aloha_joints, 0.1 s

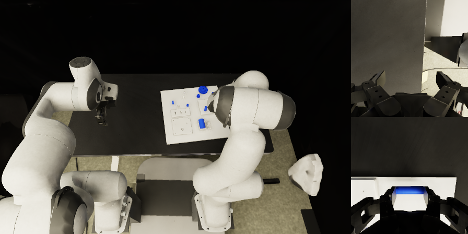R joints -6 11 -9 -147 4 158 21, 431 -372 53, 0 0 -100, -99 -10 0, 46. L joints -1 -40 1 -154 1 112 44, 324 250 297, -4 1 -100, -100 0 4, 85. Camera -182 -46 1140, 50 -2 -86, -3 -100 1
[-0.009, -0.693, 0.009, -2.681, 0.011, 1.949, 0.775, 1.00, -0.101, 0.191, -0.157, -2.566, 0.069, 2.752, 0.362, 0.54]

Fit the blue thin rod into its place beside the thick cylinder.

[-0.009, -0.693, 0.009, -2.681, 0.011, 1.949, 0.775, 1.00, -0.049, 0.082, -0.154, -2.614, 0.020, 2.692, 0.460, 0.07]
